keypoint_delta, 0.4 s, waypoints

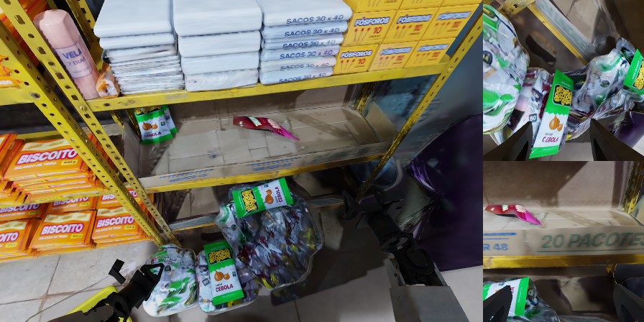R 334 586 332, -17 17 97, 99 0 17, 84. L -264 821 172, 32 67 67, 54 -71 45, 48. Base. Camera 1227, 0 80 60, 100 0 0

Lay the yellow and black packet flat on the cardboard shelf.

R500500500504500501495500499 L473528465503498502498504498 B500500500
